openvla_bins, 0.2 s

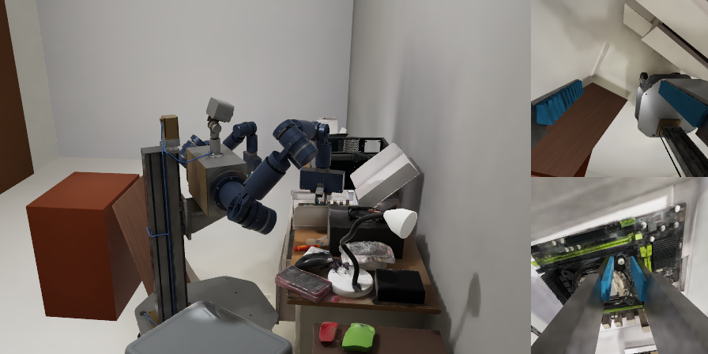R 211 125 1871, 0 94 34, -95 -10 29, 21. L -67 34 2600, 1 94 35, 39 32 -87, 92. Base. Camera 817, 0 -94 -34

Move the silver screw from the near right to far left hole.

128 129 128 128 128 128 53 128 128 128 128 128 128 254 128 128 128
